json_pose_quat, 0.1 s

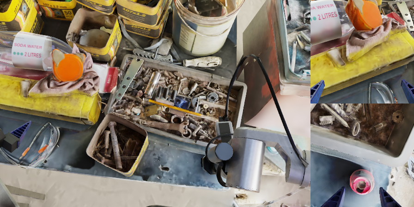R 301 -153 30, 18 3 -98, 17 -98 0, 47. L 344 406 174, 75 -33 -58, -41 -91 -1, 103. Camera 130 13 949, 34 4 -94, 12 -99 0
{"right": {"position": [0.301, -0.153, 0.030], "rotation": [0.007, -0.992, -0.087, -0.090], "gripper": 0.047}, "left": {"position": [0.344, 0.406, 0.174], "rotation": [0.090, 0.867, -0.190, 0.451], "gripper": 0.103}}

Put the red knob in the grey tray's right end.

{"right": {"position": [0.302, -0.153, 0.024], "rotation": [0.007, -0.992, -0.087, -0.089], "gripper": 0.049}}
